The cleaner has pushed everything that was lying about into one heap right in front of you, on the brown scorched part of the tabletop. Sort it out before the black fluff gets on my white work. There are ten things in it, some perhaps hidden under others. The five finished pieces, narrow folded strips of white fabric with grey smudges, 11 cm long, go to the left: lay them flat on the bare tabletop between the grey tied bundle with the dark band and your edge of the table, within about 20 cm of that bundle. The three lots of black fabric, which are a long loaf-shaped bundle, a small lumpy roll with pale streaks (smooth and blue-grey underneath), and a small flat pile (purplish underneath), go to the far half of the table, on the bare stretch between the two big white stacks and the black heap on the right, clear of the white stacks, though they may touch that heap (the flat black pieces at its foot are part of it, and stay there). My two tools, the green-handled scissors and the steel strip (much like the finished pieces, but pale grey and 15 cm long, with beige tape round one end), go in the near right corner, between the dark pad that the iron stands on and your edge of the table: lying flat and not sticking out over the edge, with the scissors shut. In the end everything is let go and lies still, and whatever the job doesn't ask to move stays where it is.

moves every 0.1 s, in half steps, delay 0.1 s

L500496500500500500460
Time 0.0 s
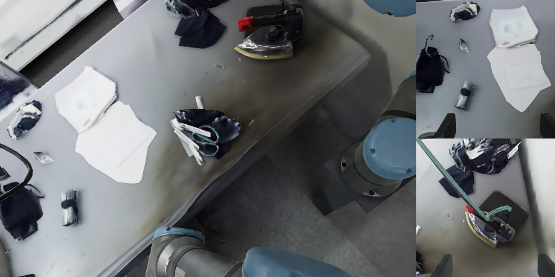C567 R521612383474588540582499557088 L368613275474589538582499557087

L500492500500500500460
L500492500500500500460
L500496500500500500470
L500500500500500500487
L500500500500500500493
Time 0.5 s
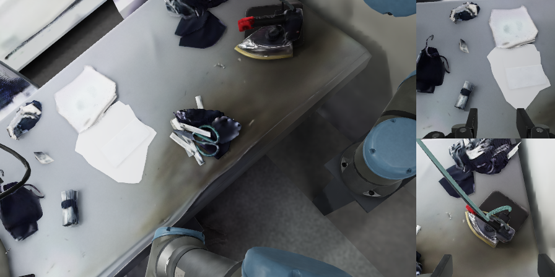C567 R521612383474588539582499557088 L368612275474589538582499557038

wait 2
L500502503499504501500
L501508513496512501500
L502520528491528503500
L506532544489542505500
L511542558486556508500
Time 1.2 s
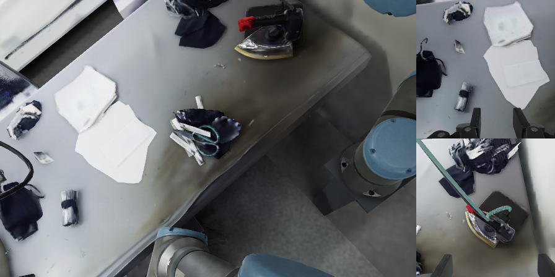C567 R521612383474588539582499557088 L369615279479590538589502545038

L519554573481568509500
L529566586479578509500
L541578596478588512500
L554584603477594514500
L569594608477600514500
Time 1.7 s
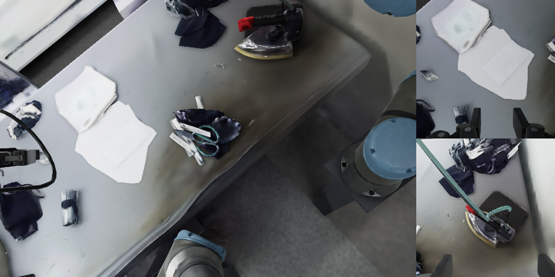C567 R521612383474588539582499557088 L376630299493594532598513483038

L584600608477604514500
L598604606480608514500
L613610599481608515500
L624610589483606514500
L630608578483602514500
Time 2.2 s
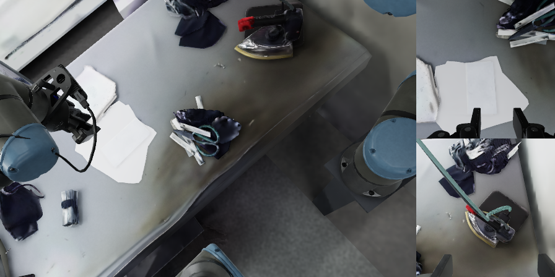C567 R521612383474588539582499557088 L399653323503598518550514414038

L631606566483598511500
L627600553486592511500
L619592538487582510500
L605578527488570508500
L589564518490558507500
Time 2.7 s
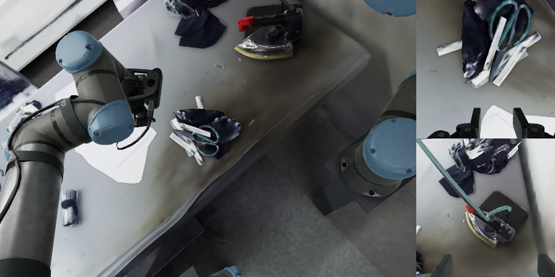C567 R521612383474588539582499557088 L427675334502600504482504402038

L568548510493544504500
L541530505497526503500
L517514500499510501500
L504506499
hold
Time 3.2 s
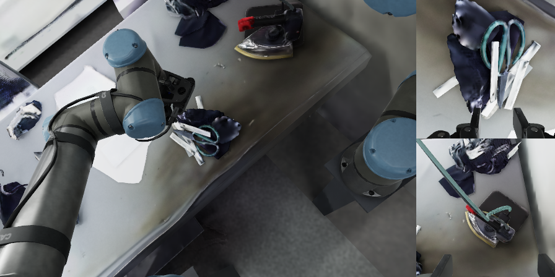C567 R521612383474588539582499557088 L436681336500600501462501407038

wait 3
L499506501500500497500
L496518504504500493500
L491538508510498488500
L487554510517496483500
L483564511522496479500
L480566508527496477500
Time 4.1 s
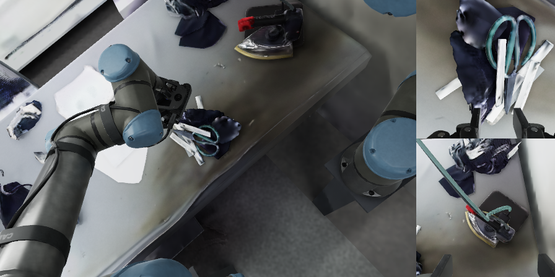C567 R521612383474588539582499557088 L434690338510599510465513407038

L480562505532498475500
L482554501536498477500
L483542497537498478500
L486530491539498483500
L489516486537498484500
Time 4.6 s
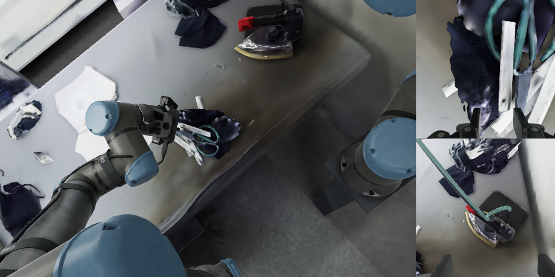C567 R521612383474588539582499557088 L430701338526589537471544415038

L495506483534500490500
L498500483528500492500
L500496486523500495500
L499496490514500498500
L499498496507500499500
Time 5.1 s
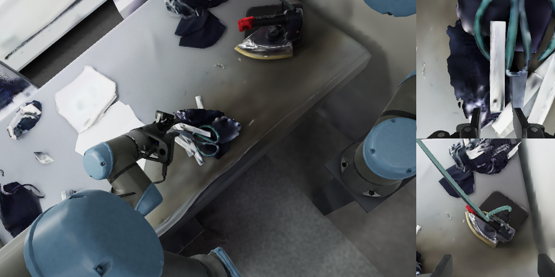C567 R521612383474588539582499557088 L430701334531577555475563426038

hold
hold
hold
hold
L501506504
L507518510
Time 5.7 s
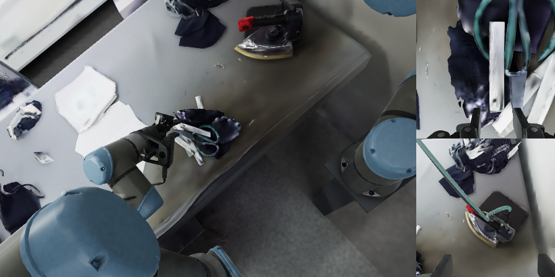C567 R521612383474588539582499557088 L430702334531577556475563427038

L510524513
L507516510
L501504504
hold
hold
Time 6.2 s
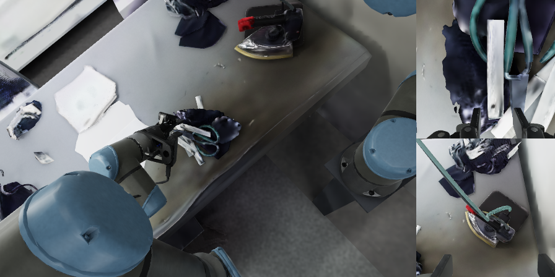C567 R521612383474588539582499557088 L431705336531577556475563427038

hold
L503508509500500500494
L507518516500500500494
L508518514500500500495
L506508506500500500468
L501500501500500500468
L500500500500500500470
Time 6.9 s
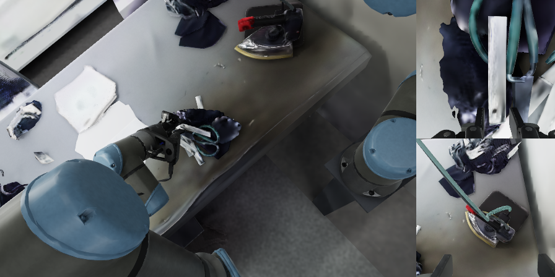C567 R521612383474588539582499557088 L432707338531577556475563427018

L500500500500500500482
L500500500500500500482
L500500500500500500482
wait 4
L500488500
L500476500
L500466500
L500466500
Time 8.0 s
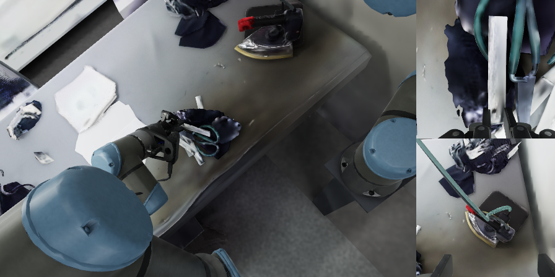C567 R521612383474588539582499557088 L432704338531577556475563427017

L500466500
L499466501
L499466501
L499466501
L500466500
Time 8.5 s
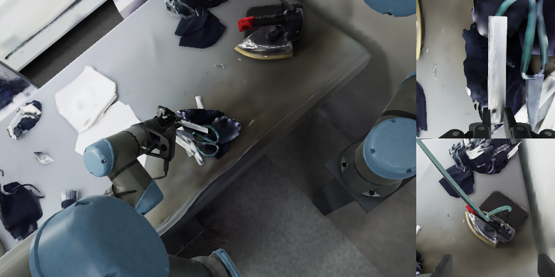C567 R521612383474588539582499557088 L432697338531577556475563427017

L499466501
L499466501
L499466501
L500466500
L500466500
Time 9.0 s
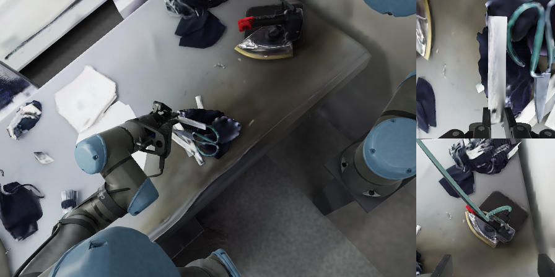C567 R521612383474588539582499557088 L432689338531577556475563427017

L499474501
L499486501
hold
hold
hold
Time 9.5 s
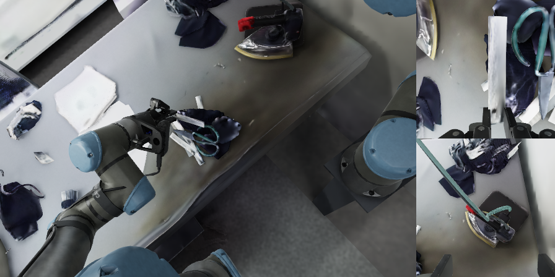C567 R521612383474588539582499557088 L432686338531577556475563427017

L496500498499498499490
L487504493494492497490
L472508485490482496490
L458514476486472491490
L446520466483462488490
L436524456479454484490
L426526446475446482490
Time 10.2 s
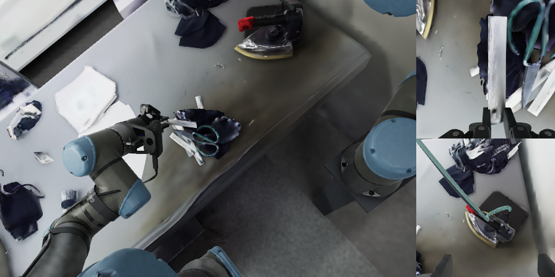C567 R521612383474588539582499557088 L422689332524581553497556417017

L421528437474438481490
L417532427472432479490
L419534417472426479490
L419534409471422478490
L422534400471416478490
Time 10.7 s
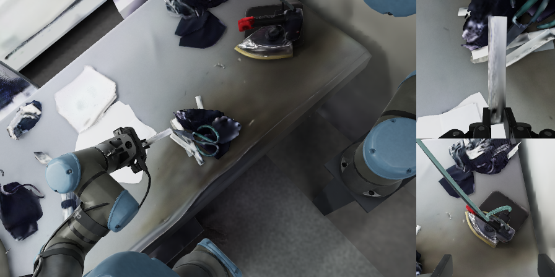C567 R521612383474588539582499557088 L404696316511589544550534420017

L426534393472414477490
L433534389474412478490
L442532387474412481490
L449530386475412482490
L460528386476414484490
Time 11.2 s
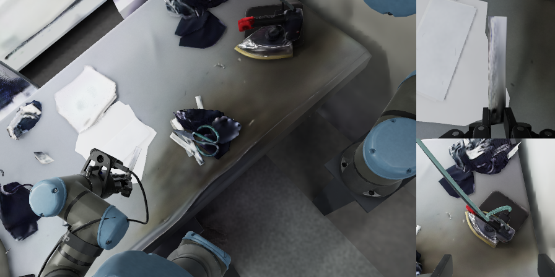C567 R521612383474588539582499557088 L388703291501596528594509468017

L467528387478416485490
L477524392478420488490
L483522398479424490490
L490518405482430490490
L495518414483436491490
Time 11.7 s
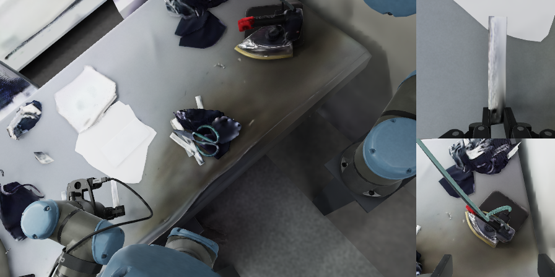C567 R521612383474588539582499557088 L383708266498599511596499529017

L499514424485444493490
L503512436487452495490
L504508449489462497490
L505508462492472497490
L503504477494484497490
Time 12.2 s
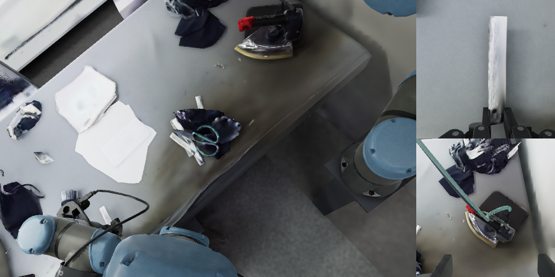C567 R521612383474588539582499557088 L383711253499600500579500561017

L503504489499492499490
L503502497
hold
hold
hold
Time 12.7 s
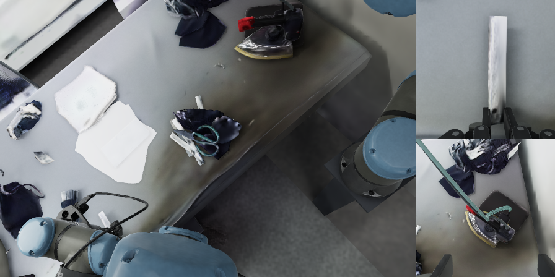C567 R521612383474588539582499557088 L383711251500600500577500563017

L500506500
L500512500
L500514500
L501510499
L501506499500500500514
L501504499500500500511
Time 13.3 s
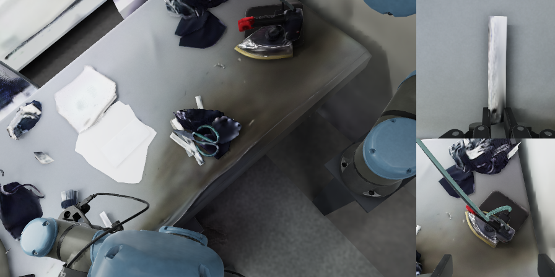C567 R521612383474588539582499557088 L383713251500600500577500564018

L500502500500500500511
L500498500
L500496500
L500494500
L499484501
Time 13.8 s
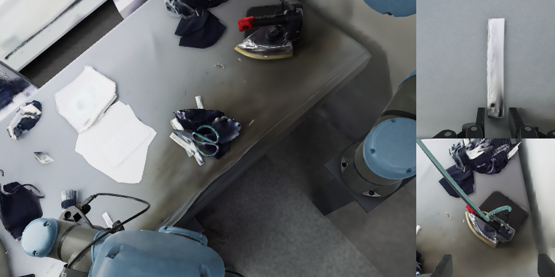C567 R521612383474588539582499557088 L383713251500600500577500564028

L499474501
L499466501500500500509
L499466501500500500509
L499472501500500500508
L499484501
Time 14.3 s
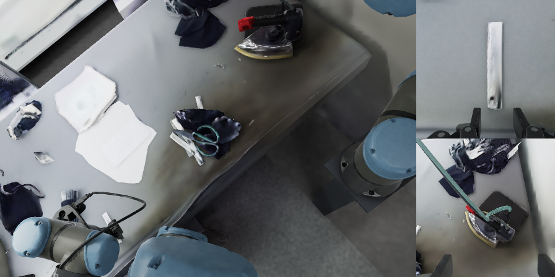C567 R521612383474588540582499557088 L383707251500600500577500564038

L500494500
hold
hold
hold
hold
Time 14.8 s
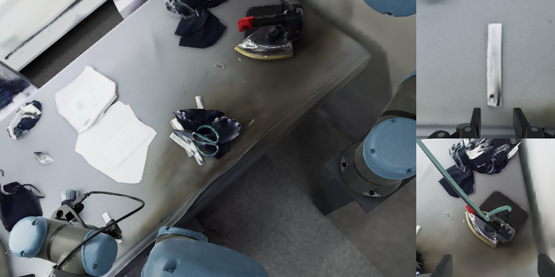C567 R521612383474588540582499557088 L383706251500600500577500564038

L498498504
L500492517
L502484537500498500500
L506478558500496500500
L511472575500494500500
L519466592500494500500
L530460607500492500500
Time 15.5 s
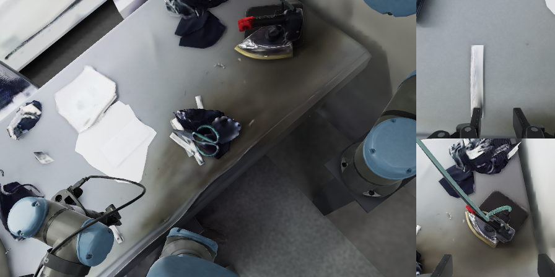C567 R521612383474588540582499557088 L385700264500600500575500566038

L545460620500492500500
L560458627500490500500
L577458631500490500500
L592458628500490500500
L607462622500492500500
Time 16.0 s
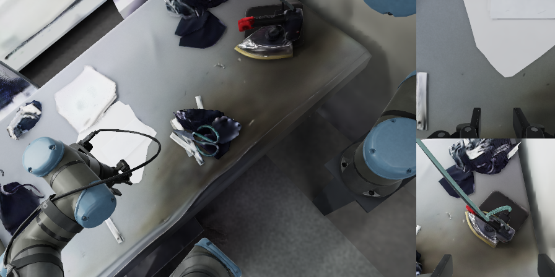C567 R521612383474588540582499557088 L399691293500600500570501571038

L616464613500492500500
L622468599500492500500
L621472587500492500500
L614476568500494500500
L598480553500494500500
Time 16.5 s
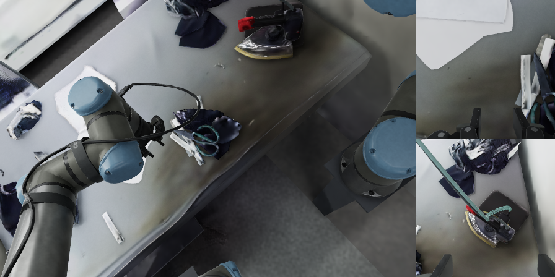C567 R521612383474588540582499557088 L426684315499600500566501576038

L575486536
L549492522
L522498509
L507500502
hold
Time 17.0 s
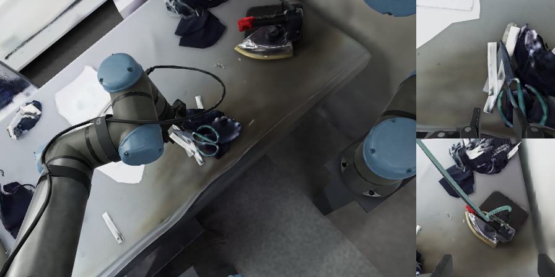C567 R521612383474588540582499557088 L436682320499600500564501577038

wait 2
L501506501500498497500
L504520504504494493500
L507542510510490488500
L510560513515486481500
L514570514520482475500
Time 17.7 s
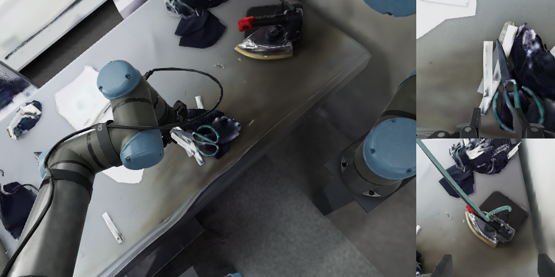C567 R521612383474588540582499557088 L437688321506600505560492579038

L517574515523480472500
L520570512526478470500
L521562508528478468500
L524548502531478468500
L526536498530480471500
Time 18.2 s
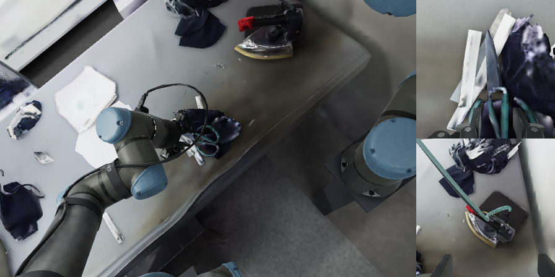C567 R521612383474588540582499557088 L442702324527592529541462583038

L526522495529484472500
L526510492526486475500
L523502489522488479500
L519496491516492485500
L510496493510496490500
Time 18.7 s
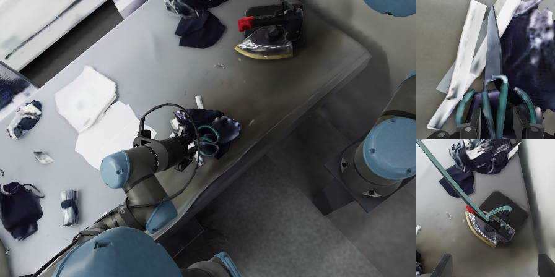C567 R521612383474588540582499557088 L448705322538578549523441577038

L504498499504498496500
hold
hold
hold
hold
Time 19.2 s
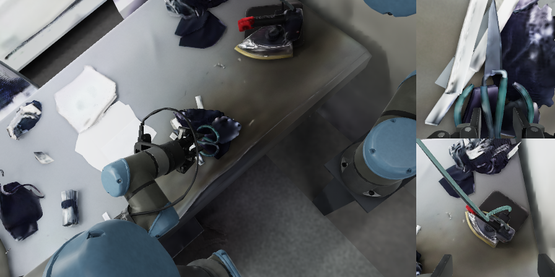C567 R521612383474588539582499557088 L448704322539577551522439576038

L501504501
L503506503
L504508504
L504508504
L503506506
L503506506
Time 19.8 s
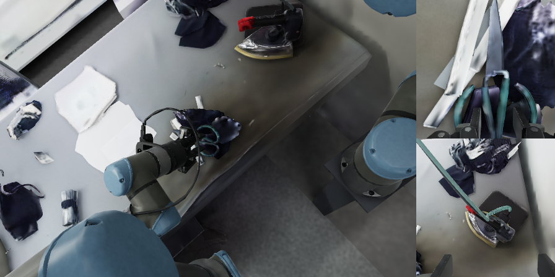C567 R521612383474588539582499557088 L449706323539577551522439576038

L503504506
L503506503
L501504504
L501504504
L501504504
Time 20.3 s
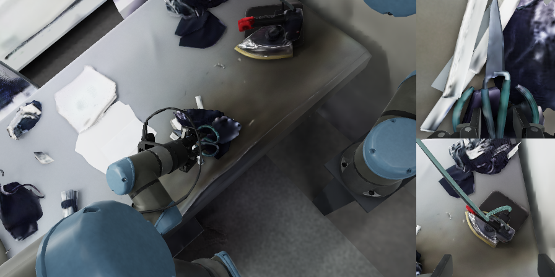C567 R521612383474588539582499557088 L449707324539577551522439576038

L501504504
L501504504
L503504503
L503504503
L501504504
